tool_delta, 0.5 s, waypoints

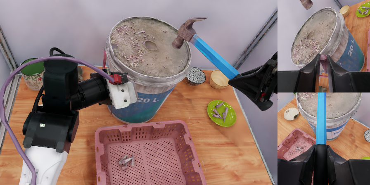R 316 382 342, -67 33 66, 72 6 69, 21. L 35 437 351, 83 11 55, 35 66 -66, 14. Camera 867, 13 81 57, 99 -16 0

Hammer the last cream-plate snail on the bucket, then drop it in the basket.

R500500500500500500479 L546494582486535541486
